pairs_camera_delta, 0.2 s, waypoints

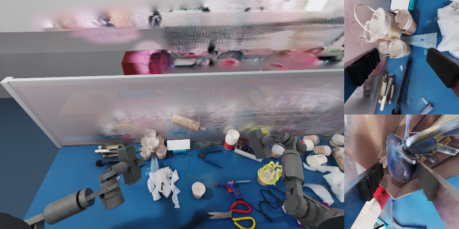R 481 216 1071, -19 35 92, 26 92 -30, 47. L -167 237 880, 23 5 97, 27 96 -12, 68. Base. Camera 960, -1 -71 -71

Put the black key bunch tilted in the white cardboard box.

R: position x=+0 y=-21 z=-35 rotation rx=+0.0 ry=-0.3 rz=+0.3 grip=+5 | L: position x=+0 y=+0 z=+0 rotation rx=-0.1 ry=+0.7 rz=+0.1 grip=-1 | base forward=+0 left=+0 turn_left=-0.1
